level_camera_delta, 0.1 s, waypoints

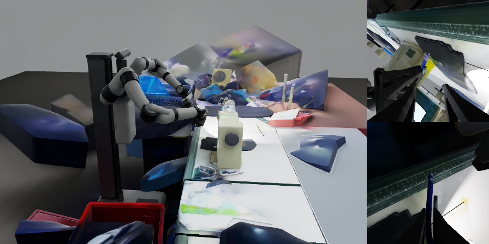R 93 691 1842, -9 80 59, 36 -53 77, 9. L 59 675 1929, 27 54 -80, 55 60 58, 32. Camera 788, 0 34 94, 100 0 0

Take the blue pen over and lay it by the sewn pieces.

R496486524504473486491 L494494500502504498501
